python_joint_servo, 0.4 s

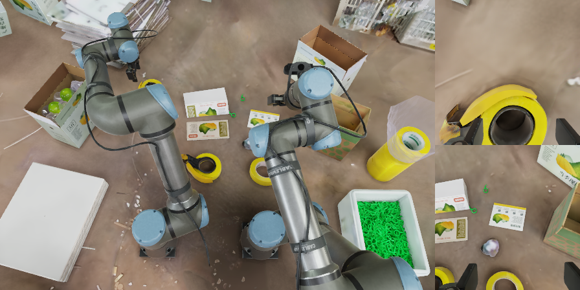R joints -74 -55 -112 -79 83 14, 371 -266 421, 46 -1 -89, 0 -100 1, 87. L joints -68 -126 -69 -75 90 -65, 724 357 150, 1 2 -100, 100 -4 1, 72. Camera -231 -43 1269, 46 1 -89, 1 -100 -1
right.servo_j([-1.289, -0.955, -1.953, -1.371, 1.457, 0.249])
right.gripper.move(0.087)
left.servo_j([-1.180, -2.207, -1.209, -1.307, 1.568, -1.142])
left.gripper.move(0.072)

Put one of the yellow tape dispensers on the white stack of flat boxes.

right.gripper.move(0.088)
left.servo_j([-1.255, -2.297, -1.183, -1.257, 1.553, -1.199])
